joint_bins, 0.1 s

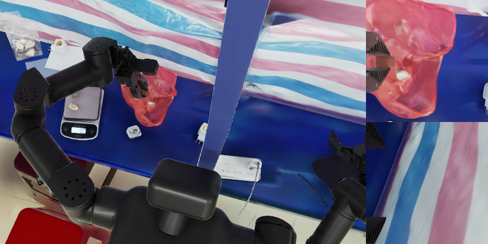R joints 3 -24 -34 -121 10 57 68, 483 -447 166, 75 29 -59, 38 -93 2, 108. L joints -83 57 -100 -90 22 27 -60, 474 258 44, 0 -24 -97, -100 1 0, 21. Camera -104 -54 1572, 31 9 -95, 27 -96 0

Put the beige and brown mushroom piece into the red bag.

128 128 128 128 128 128 128 255 130 127 128 130 128 126 129 40
